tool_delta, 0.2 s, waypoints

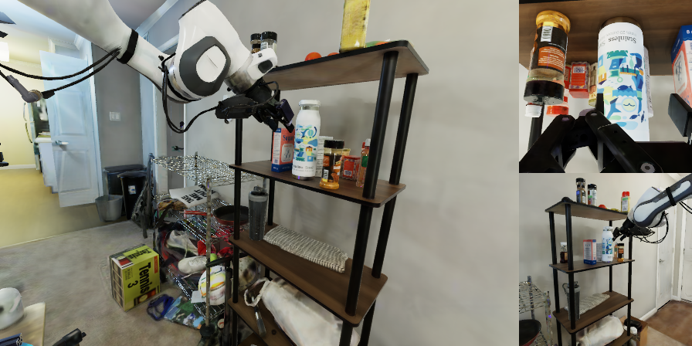R 69 2 633, 61 63 49, -63 1 78, 62. Camera 167, 1 22 98, 100 -4 0

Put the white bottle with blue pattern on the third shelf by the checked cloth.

R492496501500500501499
